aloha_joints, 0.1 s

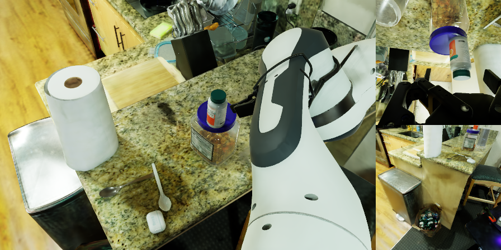R joints -25 8 -2 -93 44 113 -82, 666 -175 290, 52 46 -72, -66 75 0, 88. Camera 150 -5 825, 64 -4 -77, -7 -100 0
[-0.442, 0.145, -0.035, -1.615, 0.763, 1.966, -1.427, 1.00]

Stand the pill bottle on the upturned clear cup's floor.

[-0.420, 0.119, -0.030, -1.628, 0.717, 1.966, -1.388, 1.00]
